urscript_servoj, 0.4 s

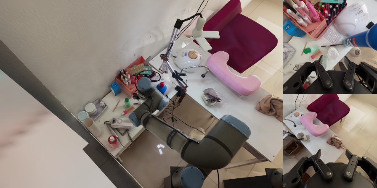R joints -73 -55 -113 -76 82 15, 379 -365 417, 47 0 -89, -1 -100 0, 87. L joints -45 -97 -113 -53 83 46, 487 557 156, 18 -1 -98, -4 -100 0, 77. Camera -54 558 1281, 46 2 -89, 2 -100 -1
servoj([-1.2718, -0.9570, -1.9638, -1.3266, 1.4316, 0.2628]) # right
rq_move(1) # right
servoj([-0.7810, -1.6919, -1.9642, -0.9321, 1.4416, 0.8066]) # left
rq_move(32) # left

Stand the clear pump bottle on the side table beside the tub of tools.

servoj([-0.7873, -1.7386, -1.9890, -0.8597, 1.4424, 0.7998]) # left
rq_move(30) # left
